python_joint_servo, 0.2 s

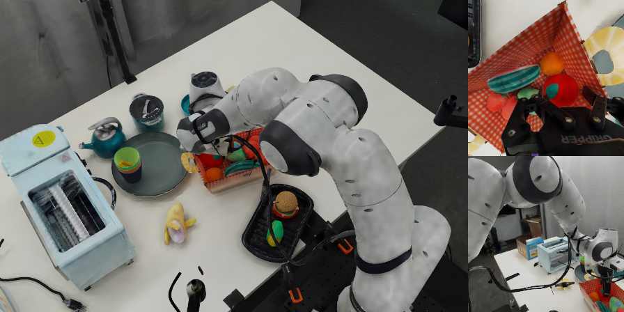R joints 8 36 -9 -108 9 145 45, 628 -8 63, -1 0 -100, 77 63 0, 85. Camera -29 460 1233, 43 -37 -83, -66 -75 0
arm.servo_j([0.139, 0.631, -0.157, -1.890, 0.155, 2.530, 0.782])
arm.gripper.move(0.085)

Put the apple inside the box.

arm.servo_j([0.145, 0.623, -0.162, -1.899, 0.148, 2.531, 0.788])
